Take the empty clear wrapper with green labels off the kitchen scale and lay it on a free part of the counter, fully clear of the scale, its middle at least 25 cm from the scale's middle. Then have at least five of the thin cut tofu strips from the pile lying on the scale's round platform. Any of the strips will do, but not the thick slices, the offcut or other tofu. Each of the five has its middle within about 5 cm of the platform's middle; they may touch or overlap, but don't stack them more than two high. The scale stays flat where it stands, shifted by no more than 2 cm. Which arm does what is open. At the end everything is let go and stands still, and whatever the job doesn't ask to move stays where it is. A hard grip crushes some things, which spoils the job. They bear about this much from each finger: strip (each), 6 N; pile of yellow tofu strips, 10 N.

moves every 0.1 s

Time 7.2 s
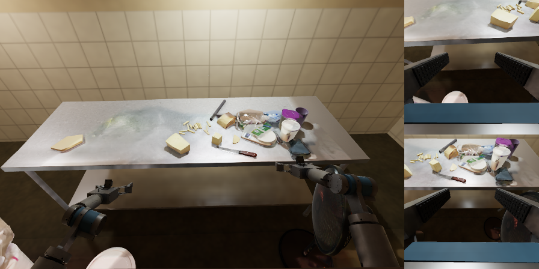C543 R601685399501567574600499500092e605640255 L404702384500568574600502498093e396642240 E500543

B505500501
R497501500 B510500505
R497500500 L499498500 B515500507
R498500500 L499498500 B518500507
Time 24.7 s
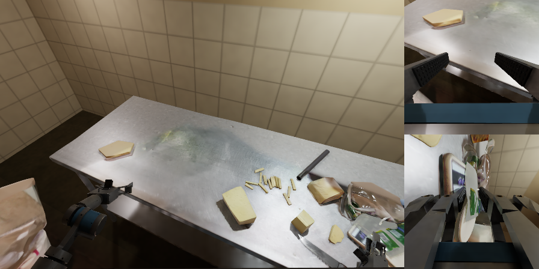C542 R665701320566535566524406525030e625625199 L402700385500568574600502498093e395640240 E500543

R511500511
R507500506500500500470
R502499502500500500470
R499499499500500500483
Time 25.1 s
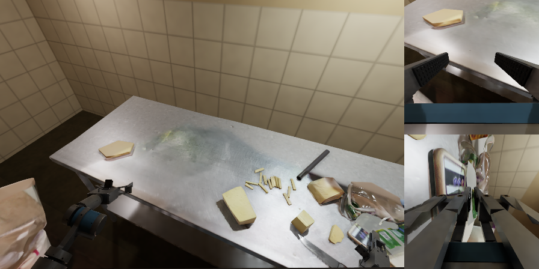C542 R668701323566535566524406525006e626625201 L402700385500568574600502498093e395640240 E500543

R497499498500500500494
R499500499500500500495
hold
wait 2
R499492499
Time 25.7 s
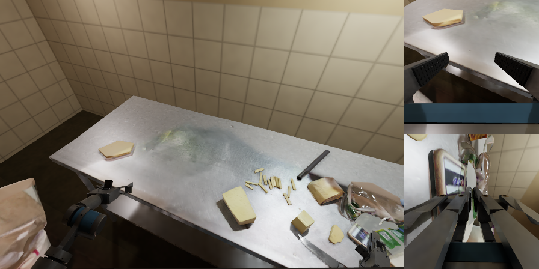C542 R668701323566535566524406525004e626625201 L402700385500568574600502498093e395640240 E500543

R499485499
R498471499
R496459500
R489453512
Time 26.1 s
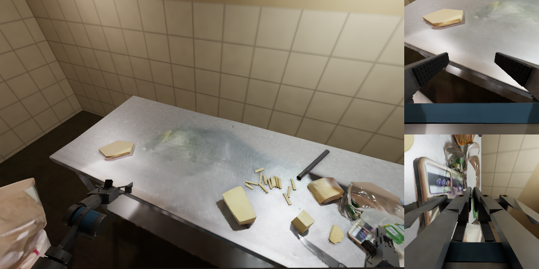C542 R666686323566535566524406526004e629622198 L402700385500568574600502498093e395640240 E500543

R481450523500499501496
R471466538500497501496
R464482551500495501496
R462493556499493502496
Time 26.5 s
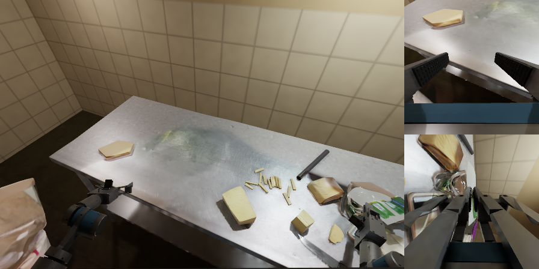C542 R653673341562536570523407528004e627627207 L402700385500568574600502498093e395640240 E500543

R462498557499492502496
R463500557499491502496
R462499558499491502496
R462499558499491501496
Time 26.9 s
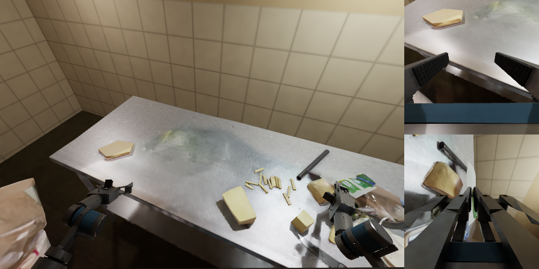C542 R638673366552539576520408534004e622634225 L402700384500568574600502498093e395640240 E500543

R461499558499490502496
R462499557499490502496
R462498558499491502496
R462498558499491502496
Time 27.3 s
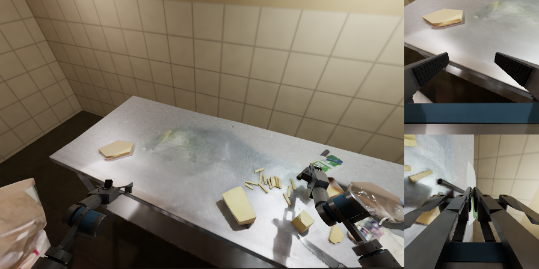C542 R621673391539543582517410539004e618636245 L402700384500568574600502498093e395640240 E500543

R462498558499491501496
R462500557499492501496
R461501557499493502496
R464516552500495501496
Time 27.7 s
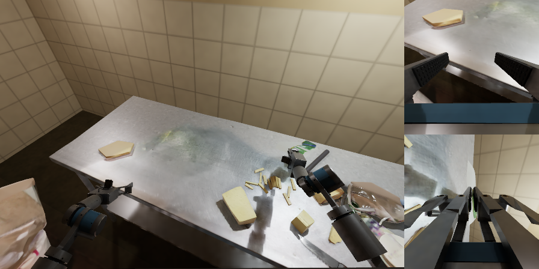C542 R607675412529545584514411543004e612634263 L402700384500568574600501498093e395640240 E500543

R469530548
R477540530
R489547514
R495538505
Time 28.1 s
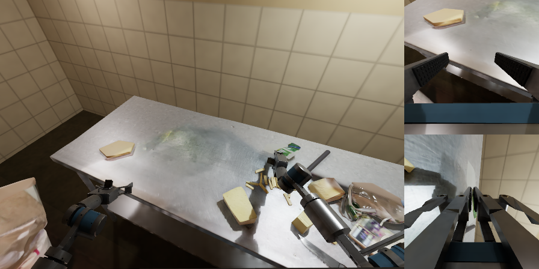C542 R598694425528545585514411543003e598630277 L402700384500568574600501498093e395640240 E500543

R498527502
R499521500497499501515
R500517500494499501515
R500514501494500503511
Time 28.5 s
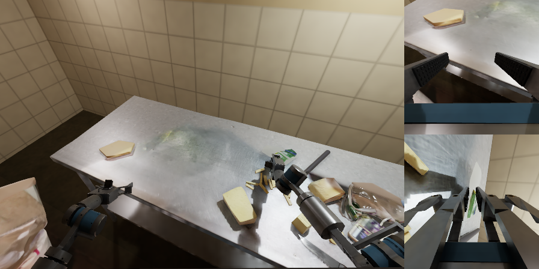C542 R597702426526548583513413547015e595629280 L402700384500568574600501498093e395640240 E500543

R500512501493500503500
R500509500494501502500
R499505501496501502500
R500503500
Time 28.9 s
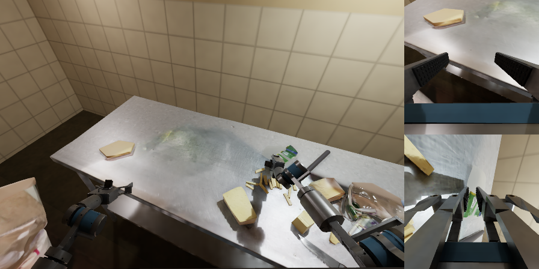C542 R597706426525556579516417554016e595627284 L402700384500568574600501498093e395640240 E500543

hold
hold
hold
R499500494
R497500489
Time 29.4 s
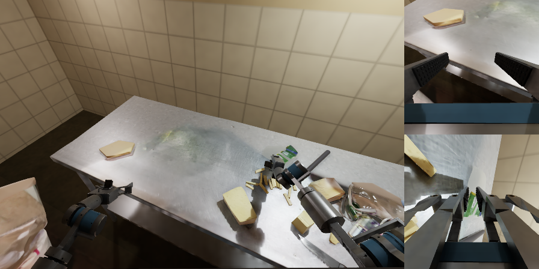C542 R596706425525557578517418554016e596628282 L402700384500568574600501498093e395640240 E500543

R496497483
R496492480
R495485478497503504517
R494479477493507507517
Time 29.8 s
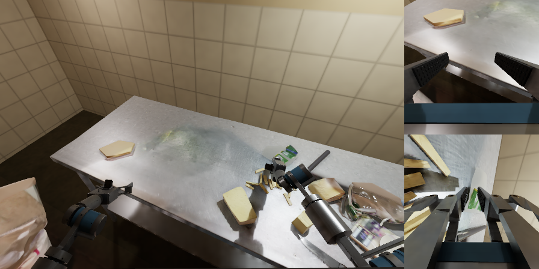C542 R594700416525561575521420557026e597631276 L402700384500568574600501498093e395640240 E500543

R490477469486515516511
R484475462480521524500
R478483461478523526500
R475490461477523526500
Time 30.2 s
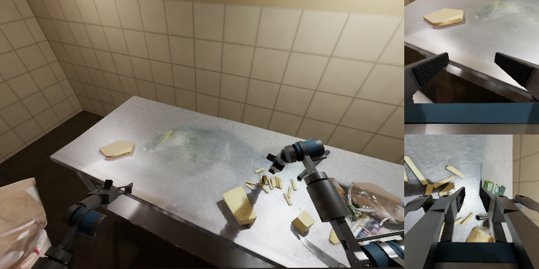C542 R589692402521583551557447562032e592628282 L402700384500568574600501498093e395640240 E500543

R471498461478522527500
R470506460478522527500
R477523469483517520500
R483537480489511512500
